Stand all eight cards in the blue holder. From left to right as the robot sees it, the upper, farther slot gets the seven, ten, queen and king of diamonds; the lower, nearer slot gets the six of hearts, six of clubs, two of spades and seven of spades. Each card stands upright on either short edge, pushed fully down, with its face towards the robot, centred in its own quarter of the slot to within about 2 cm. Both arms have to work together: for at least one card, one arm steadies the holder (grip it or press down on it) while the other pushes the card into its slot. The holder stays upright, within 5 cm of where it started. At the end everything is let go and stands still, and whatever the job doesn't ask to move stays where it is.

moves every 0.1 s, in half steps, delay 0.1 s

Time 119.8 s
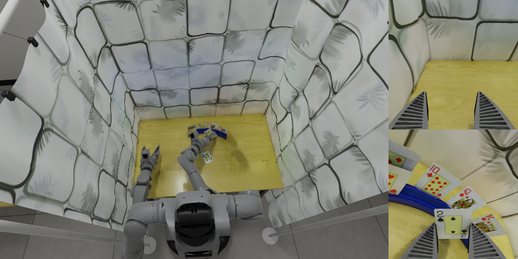C560 R521846439544557570575435506059e507787304 L418837411494550586600500507089e408791255

R511490519529524538490
R513492521537522547490
R511498517535512547490
R509502515529502544490e555540454
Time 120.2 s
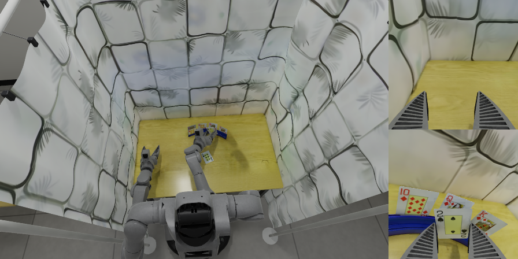C560 R523843444541553574588456482059e508788302 L418837411494550586600500507089e408791255

R509506509520498531490e560540470
R516502507513498517490
R504504502505498508490
R500504500e514508499
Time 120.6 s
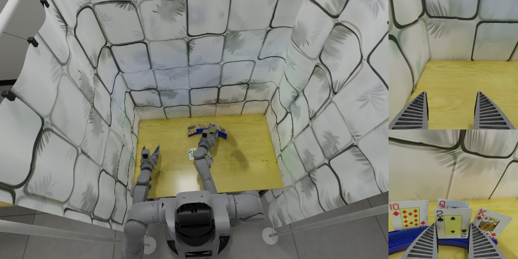C560 R524843447529549582595482477059e517795295 L418837411494550586600500507089e408791255

R496504500e510506501
R494498502
R490496501
R490496501
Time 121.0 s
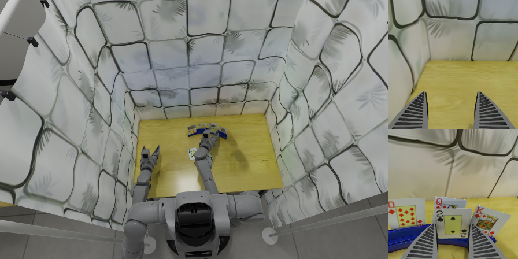C560 R525844447529549582596482476059e518795295 L418837411494550586600500507089e408791255

R492500501
R494500502
hold
hold
